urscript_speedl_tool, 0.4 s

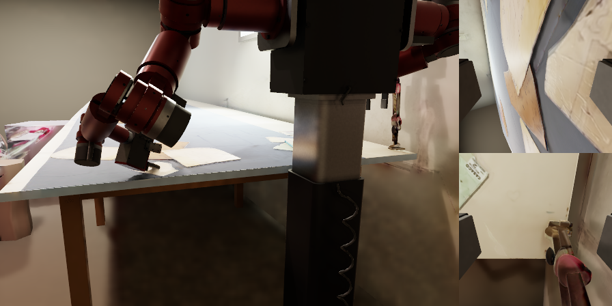R 592 104 1376, 4 100 -1, 93 -3 36, 78. L -226 223 1038, 39 46 80, -21 89 -41, 77. Camera 273, 0 21 98, 100 0 0

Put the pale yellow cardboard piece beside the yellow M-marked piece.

speedl(in_tool([0.000, 0.000, 0.000, 0.00, 0.00, 0.00]), a=5) # right
rq_move(4) # right
speedl(in_tool([0.036, 0.019, -0.036, 0.00, 0.00, 0.00]), a=5) # left
rq_move(1) # left
